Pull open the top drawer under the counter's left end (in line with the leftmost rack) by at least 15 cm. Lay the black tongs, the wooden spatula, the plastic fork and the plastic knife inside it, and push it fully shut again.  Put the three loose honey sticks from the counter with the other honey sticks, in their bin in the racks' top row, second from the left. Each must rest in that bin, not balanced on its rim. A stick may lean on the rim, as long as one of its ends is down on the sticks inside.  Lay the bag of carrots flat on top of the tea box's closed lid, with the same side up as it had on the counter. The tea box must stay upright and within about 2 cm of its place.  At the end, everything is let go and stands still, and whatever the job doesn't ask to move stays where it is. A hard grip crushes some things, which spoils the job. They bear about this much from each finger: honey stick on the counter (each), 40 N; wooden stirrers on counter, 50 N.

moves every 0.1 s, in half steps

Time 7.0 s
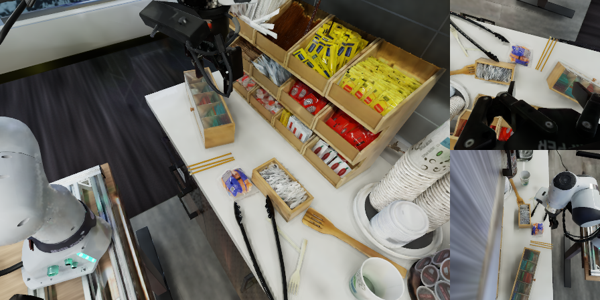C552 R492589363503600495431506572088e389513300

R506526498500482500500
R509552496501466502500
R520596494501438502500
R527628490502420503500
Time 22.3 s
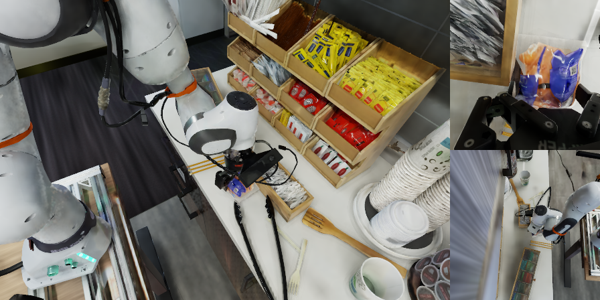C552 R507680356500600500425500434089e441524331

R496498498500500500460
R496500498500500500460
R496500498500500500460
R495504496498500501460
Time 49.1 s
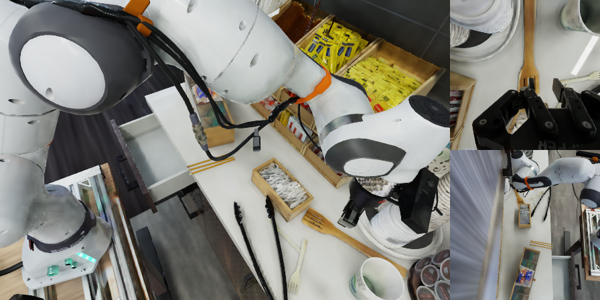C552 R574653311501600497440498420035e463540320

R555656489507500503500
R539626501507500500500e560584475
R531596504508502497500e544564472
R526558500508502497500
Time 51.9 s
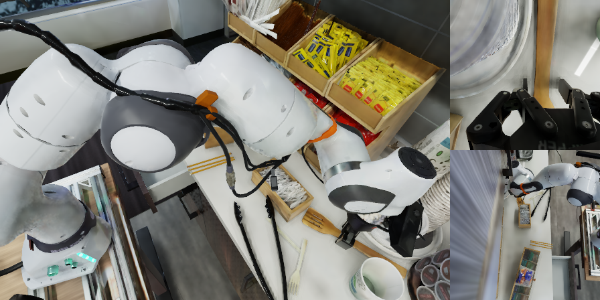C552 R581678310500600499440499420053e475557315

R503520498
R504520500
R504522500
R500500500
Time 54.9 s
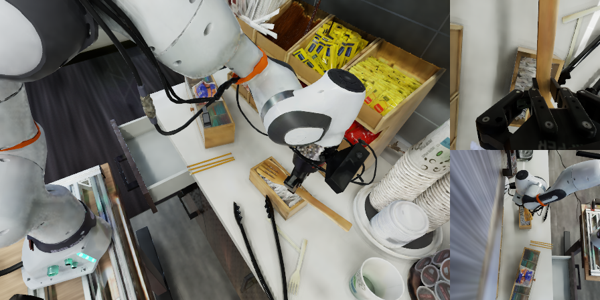C552 R543653337497600498430496428025e446525320

R325470591503516493490
R328470594503518493490
R329470593503518491490
R332472594503518491490
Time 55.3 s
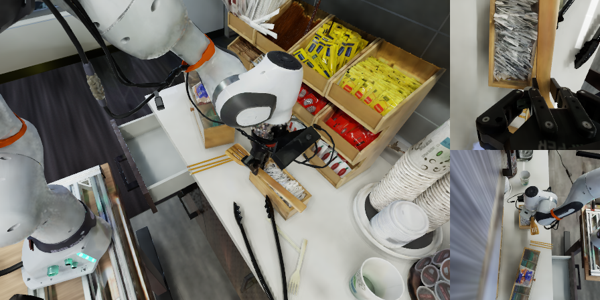C552 R519653352497600498425496434025e432518320

R334474593505516492490
R337476591505516492490
R342478590505518492490
R344482591505516492490
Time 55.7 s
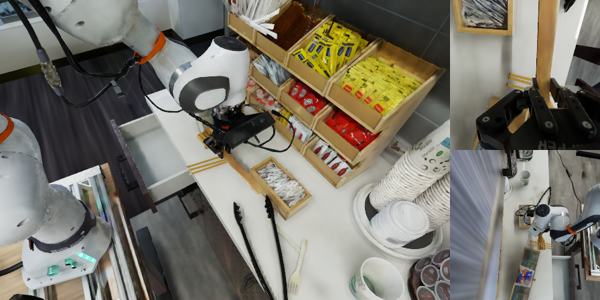C552 R498653365497600498421496439025e421514319

R347486591505516492490
R348490593505514492490
R348492593506514494490
R349496595506514494490
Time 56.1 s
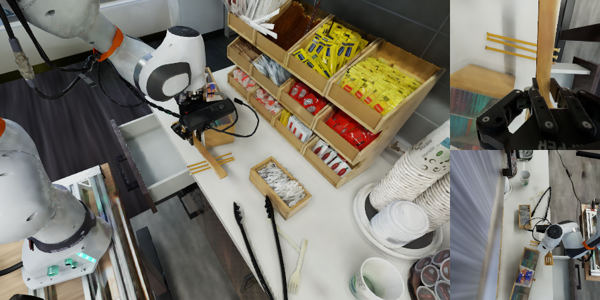C552 R472654381499600496417497444025e412512319

R350498596508514495490
R351500598509516496490
R352502600508516497490
R352504600509516499490
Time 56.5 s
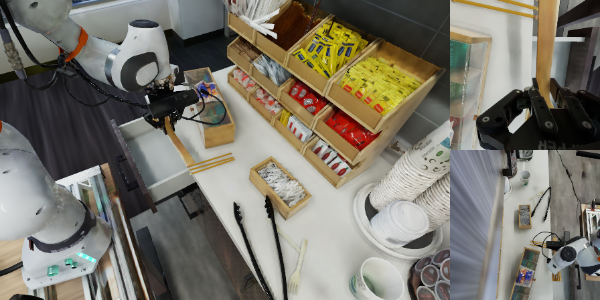C552 R449657395501600496414499449025e408512321

R355510603507516500490
R364534599508514502490
R376554596507514503490
R408580583504510502490
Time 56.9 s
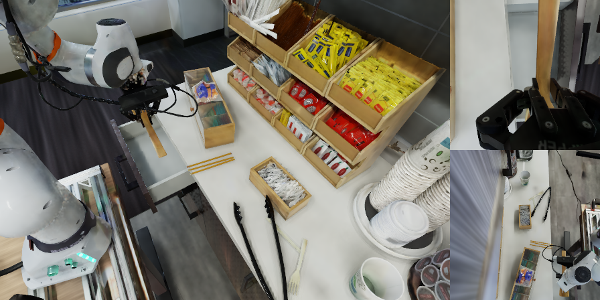C552 R428661406502600498412501453025e408514327

R431600570502508503490
R459618555503506505490
R478630543503506505490
R494636532503504505490
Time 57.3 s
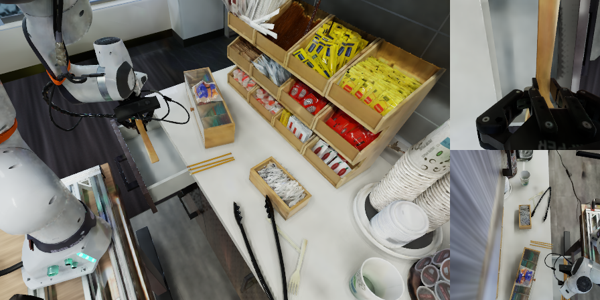C552 R420677411501600499411501454025e419521342

R503640527
R506628527
R507616526
R508602528
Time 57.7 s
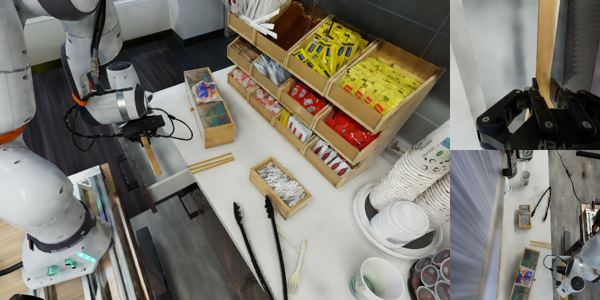C552 R419696411499600498411498455025e425532358

R510590527
R510582527
R511580524
R512570523504502495490
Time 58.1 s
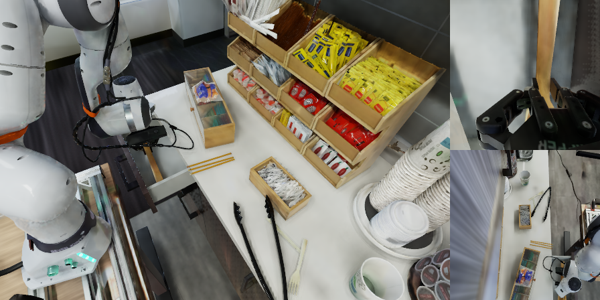C552 R418708411498600498410498455025e424542368

R514560522504502495490e488556548
R515538524504500495490e492538531
R518520524504500495490
R500500500500500500490
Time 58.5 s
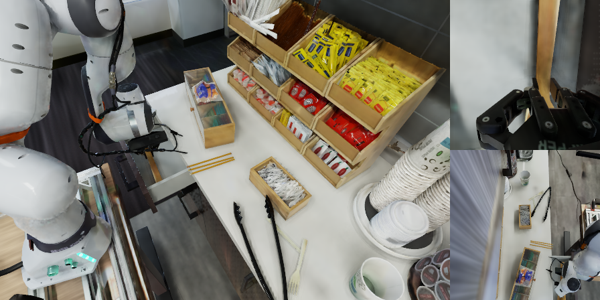C552 R418714411498600498410497456025e424547372

R500500500
hold
hold
R512498507503500498514
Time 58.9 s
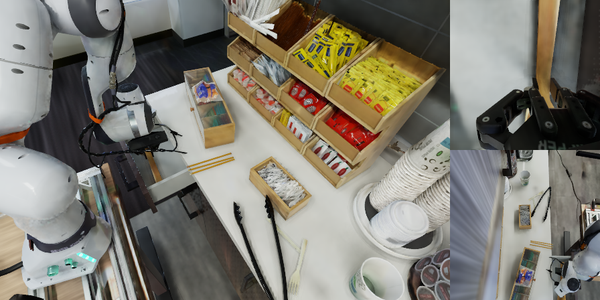C552 R418714411498600497410497456025e424547372

R523498514504500495510
R523498514504500495510
R520496513504500495500
R516496514504500495500
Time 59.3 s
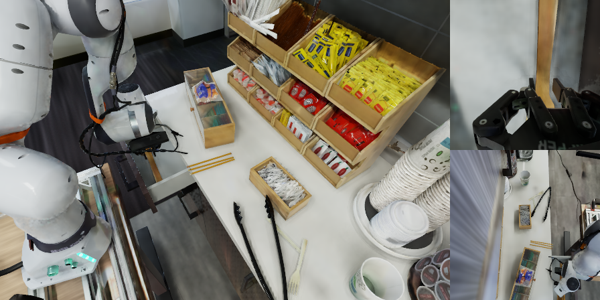C552 R419714411498600498410498456034e424547373

R516496514504498495500
R516496514
R516496514
R512496511
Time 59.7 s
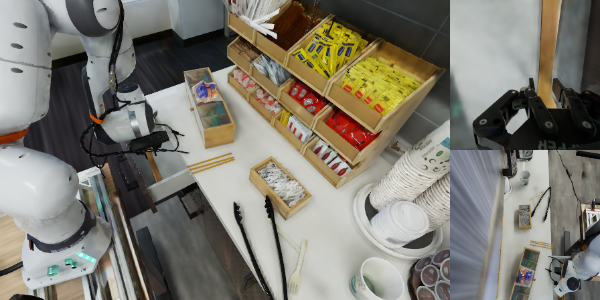C552 R420714411500600499410499456034e423547373

R508498509
R504498507
R502498503
hold
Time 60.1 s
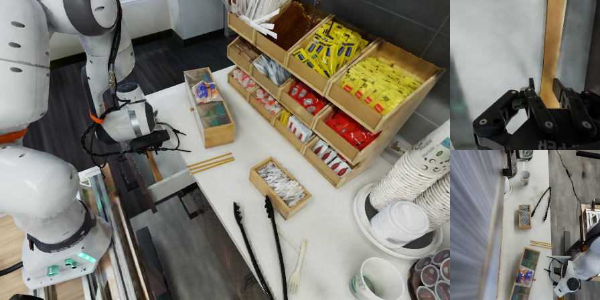C552 R420713413501600500411500455034e422546373

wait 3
R498472497
R495442496
R494402494
R491366487
R497330481
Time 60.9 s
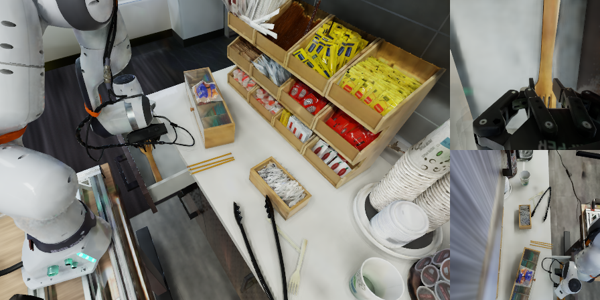C552 R419704416500600501410500456034e423539366

R504306473
R518294462
R531292452
R563310428495504496500
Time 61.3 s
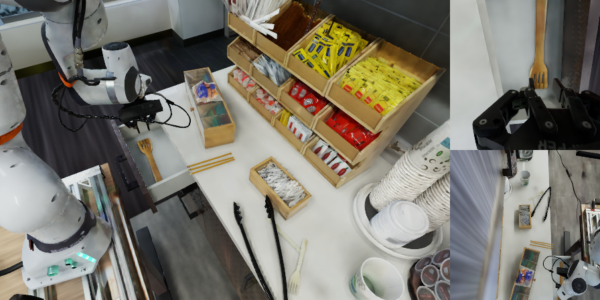C552 R420677417498600502409498458034e421522345

R591332413494512494500
R625374396496522493500
R644408388496530493500
R653442383495536496500
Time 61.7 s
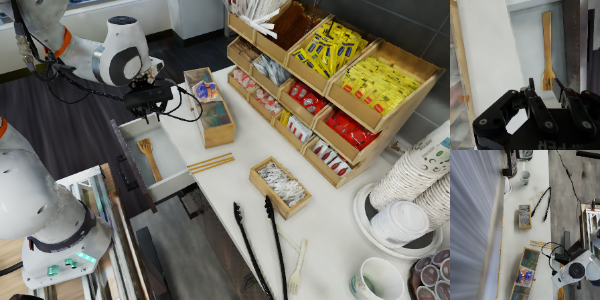C552 R438658406500600501405500470034e409513326

R655462379496540498500
R651474379497542502500
R645480378497542502500
R637482376497538502500
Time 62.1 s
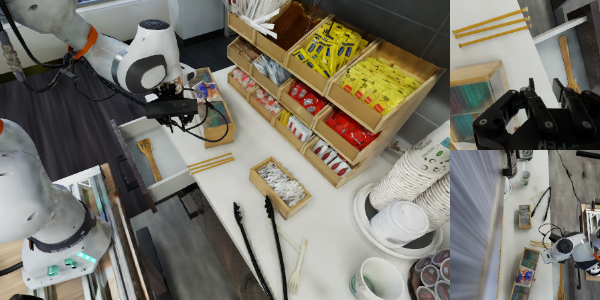C552 R462654390501600501400501492034e408512319

R633482374497532502500
R628482370497526502500
R628482366497522502500
R624484361497518502500
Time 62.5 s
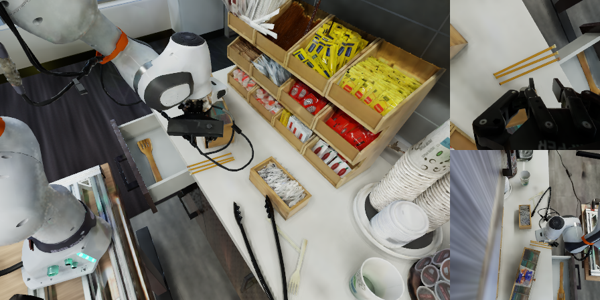C552 R482653372501600502400501509034e411512316

R623486359497518502500
R618492355495516503500
R616496354495516503500
R616502354493516504500
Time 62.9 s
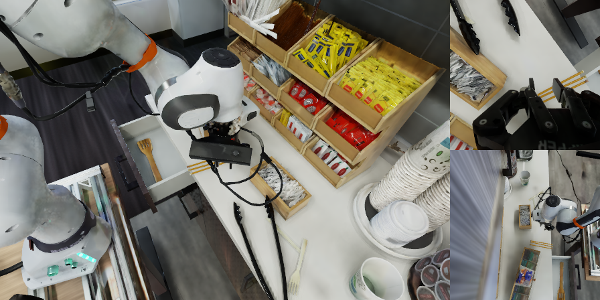C552 R500651351502600502402502520034e415512313

R618506355493516504500
R620508354494516506500
R621508356494516506500
R623508354495518508500
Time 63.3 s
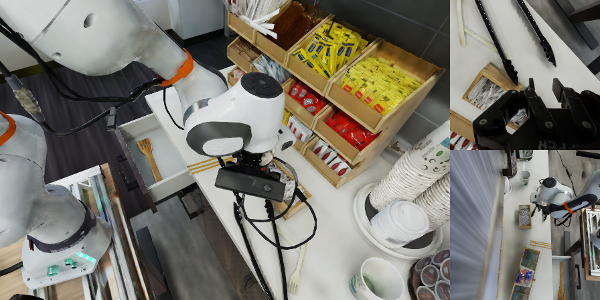C552 R517650330503600501405502531034e423514312

R621510356497518507500
R623518359497518507500
R623528362500518507500
R614558374500514507500
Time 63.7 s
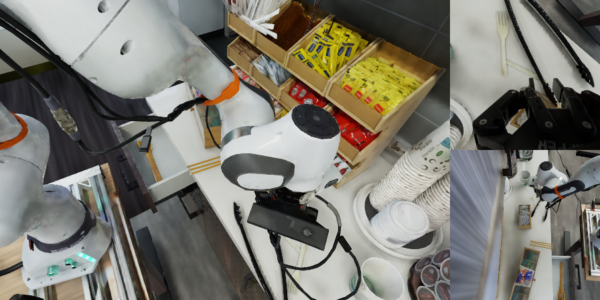C552 R534651308503600499409503541034e435518311

R607584386503510508500e635574480
R580610418503504508500e627578480
R561624447503502508500
R540612477
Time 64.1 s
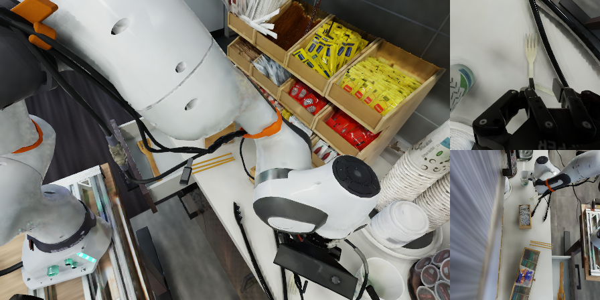C552 R544664293500600498411501545034e450527309

R529594498
R522560508
R517530508
R513510506
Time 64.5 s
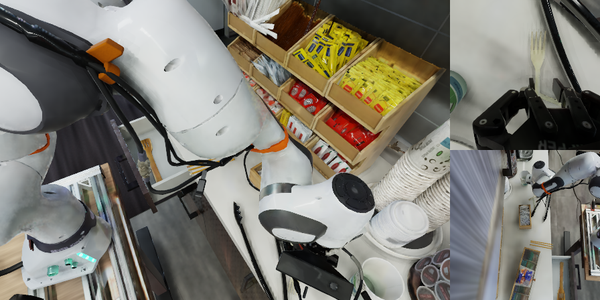C552 R546673294499600497411500545034e458533309

R511502502
R508502502
R506504501
R503504501
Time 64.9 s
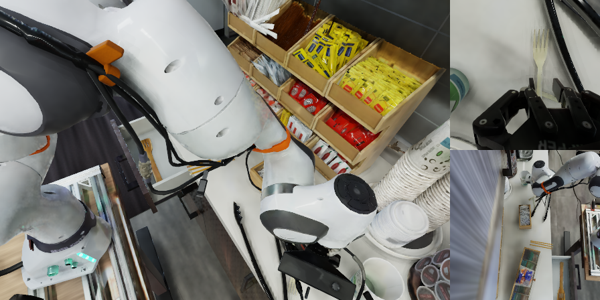C552 R547673294500600499411500545034e458533309

R503506501
R501504502
R501504502
hold
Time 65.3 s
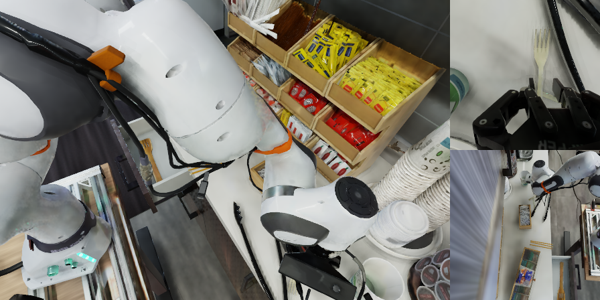C552 R547674294500600500410500544034e458533308

hold
hold
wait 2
R504500502500498500506
R509500503500496500506
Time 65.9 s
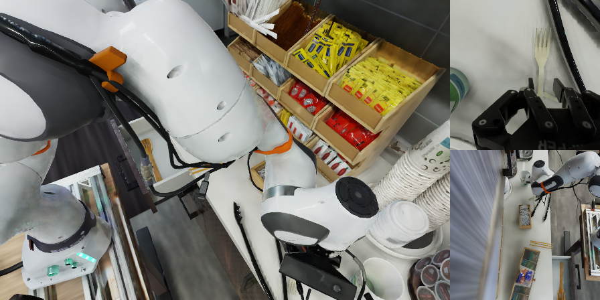C552 R548674294500600500410500544039e458533308

R515500505
R515502505500496500500
R509508503
R504514502
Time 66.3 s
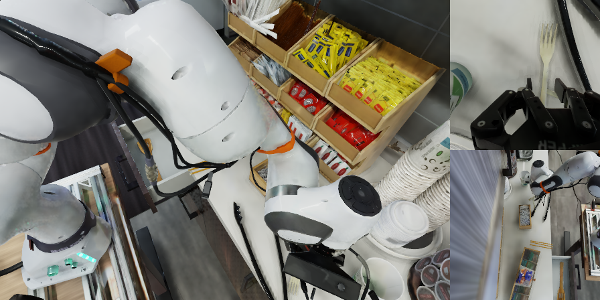C552 R550674294500600500410501543041e459534308

R501520502
R500522500
R502522499
R504522500
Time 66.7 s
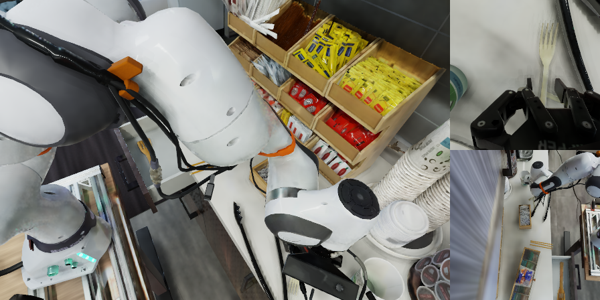C552 R549677294499600500409499542041e461536308

R504522500
R506522498
R504522500
R500500500500500500500
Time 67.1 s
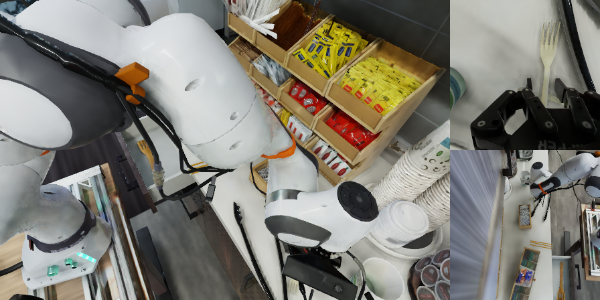C552 R549678295499600500409499542041e462537308

hold
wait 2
R500500500500500500460
R500500500500500500460
R498502501500500500463
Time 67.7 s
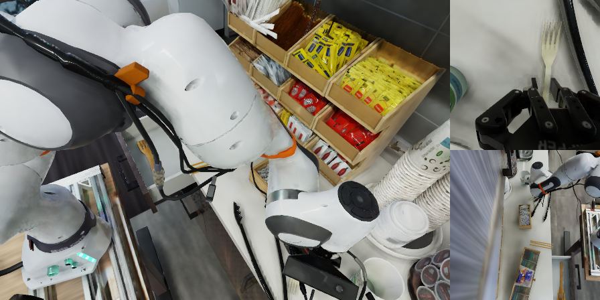C552 R550678294499600500409499542022e462537308

R496504500500500500474
R496504500501500502484
R496504500500500500493
R496504500500500500493
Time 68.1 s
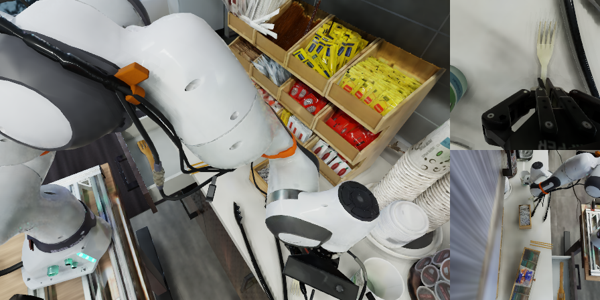C552 R550678295499600500409499542008e461536308

R496504500500500500493
R496504500
R496504500
R496476500
R496446500
R487396509
R479348516
R449332547498494501493
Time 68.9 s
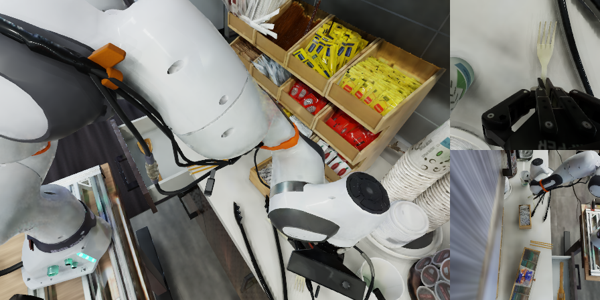C552 R550668296500600501409499542008e457532308

R420336575497490502493
R383382606496484500493
R360426626496478500493
R345462633496476500493
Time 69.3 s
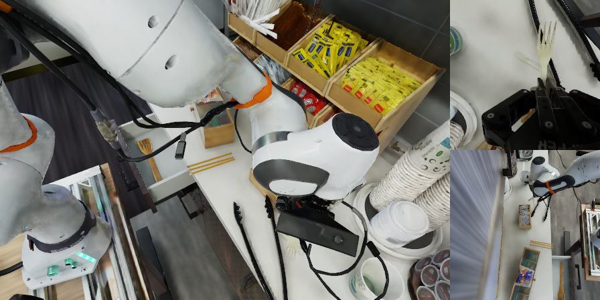C552 R539652312498600502406498533008e441521311

R344480631496474500493
R353486626495474496493
R359484624496474493493
R363484624496476493493
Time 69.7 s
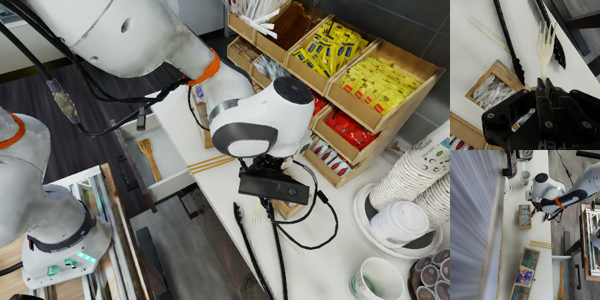C552 R519652334496600501402496518008e429516314

R365482623496476491493
R369482622496474491493
R371482621496474491493
R372484618499474491493
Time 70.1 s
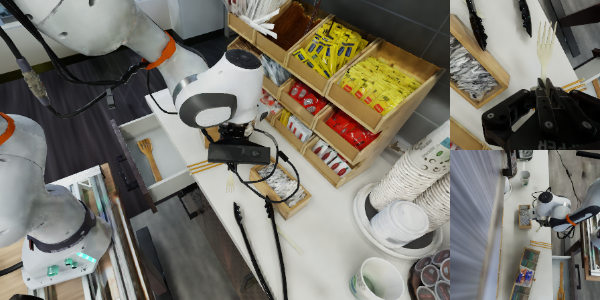C552 R500651355496600500400496504008e419513316

R373486617499476491493
R371490614499476491493
R369492615502476492493
R366496613502478492493
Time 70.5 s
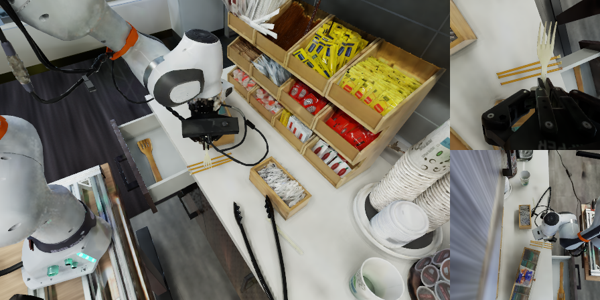C552 R481652374497600498401497488008e411512317

R363498609503478493493
R359502603503478493493
R357506599504480495493
R354510594504480495493
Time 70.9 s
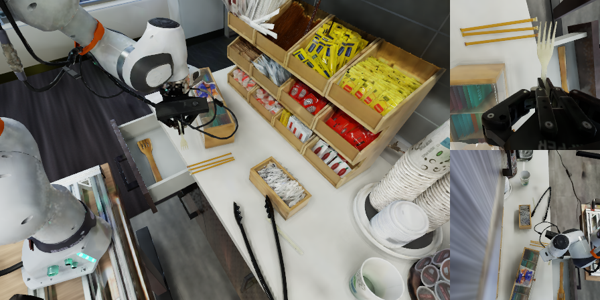C552 R460653391498600498403498474008e407512320

R354514591504480495493
R352524588504480495493
R351532586503480498493
R366556577503482498493
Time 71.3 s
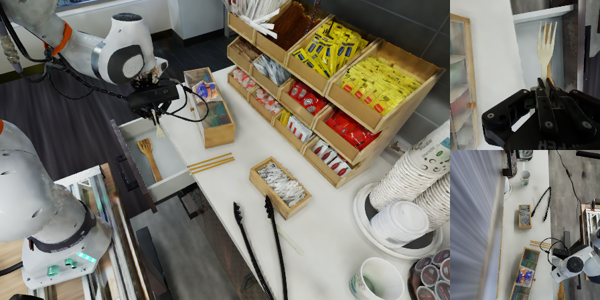C552 R436656404499600499407499462008e406513324

R385574569503484498493
R418598557502490499493
R440616548
R466630536
